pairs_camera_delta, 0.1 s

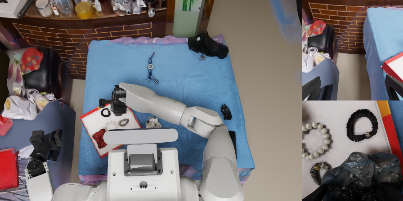R -184 47 1386, -20 43 88, -15 -90 41, 61. L -508 156 1247, -3 -68 74, 100 -5 0, 89. Camera 1343, -2 -43 -90

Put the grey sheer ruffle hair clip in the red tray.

R: position x=-5 y=+12 z=+13 rotation rx=-0.4 ry=+0.1 rz=+0.5 grip=-4 | L: position x=+0 y=+0 z=+0 rotation rx=+0.0 ry=+0.1 rz=+0.0
